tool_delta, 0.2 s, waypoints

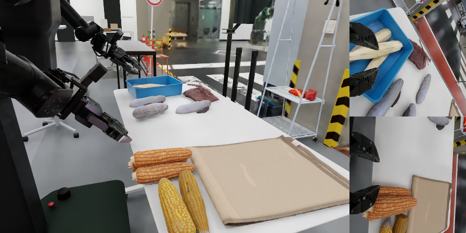R -140 340 630, 68 69 25, 37 -2 -93, 53. L -196 286 1293, 80 60 -5, -25 25 -94, 41. Camera 426, 0 40 92, 100 0 0

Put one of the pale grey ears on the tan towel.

R519440513507501496501 L514526500498510523501
